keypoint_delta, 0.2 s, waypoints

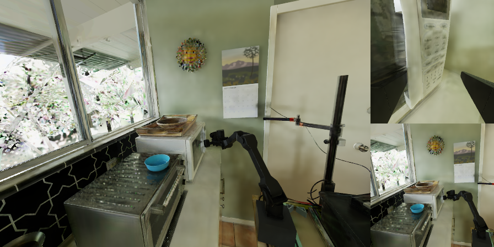R 181 447 1186, -42 19 89, 91 0 43, 86. Camera 597, -2 22 97, 100 7 0

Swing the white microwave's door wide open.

R499500502502500502502499501
